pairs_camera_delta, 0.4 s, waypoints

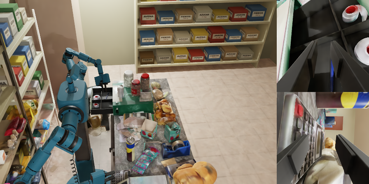R -175 571 1752, 86 -19 48, 10 -85 -52, 41. L -323 -12 2448, 23 96 -17, -92 27 30, 20. Camera 1530, 0 -81 -58

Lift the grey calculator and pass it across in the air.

R: position x=-7 y=+0 z=-1 rotation rx=+0.1 ry=+0.1 rz=-0.3 grip=+1 | L: position x=+0 y=+0 z=+0 grip=-1
